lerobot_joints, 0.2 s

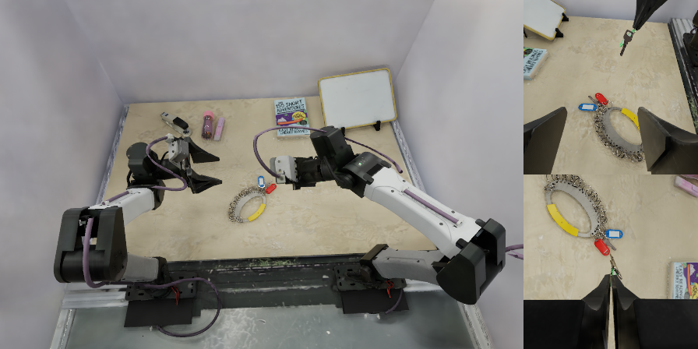R joints 36 68 58 -34 -25 -57, 245 -71 209, 28 72 -64, 90 4 43, 2. L joints -1 81 31 49 81 0, 281 131 206, 14 -99 -2, -99 -14 1, 74. Camera -149 13 879, 52 -2 -86, -4 -100 -1
{"right_j1.pos": 35.6, "right_j2.pos": 68.3, "right_j3.pos": 57.7, "right_j4.pos": -33.5, "right_j5.pos": -24.9, "right_j6.pos": -56.8, "right_grip.pos": 2, "left_j1.pos": -0.9, "left_j2.pos": 80.7, "left_j3.pos": 31.4, "left_j4.pos": 49.2, "left_j5.pos": 80.6, "left_j6.pos": -0.5, "left_grip.pos": 86}

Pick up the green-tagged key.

{"right_j1.pos": 31.3, "right_j2.pos": 63.6, "right_j3.pos": 47.6, "right_j4.pos": -12.2, "right_j5.pos": -35.6, "right_j6.pos": -54.1, "right_grip.pos": 0, "left_j1.pos": -0.9, "left_j2.pos": 80.7, "left_j3.pos": 31.3, "left_j4.pos": 49.3, "left_j5.pos": 80.6, "left_j6.pos": -0.5, "left_grip.pos": 87}
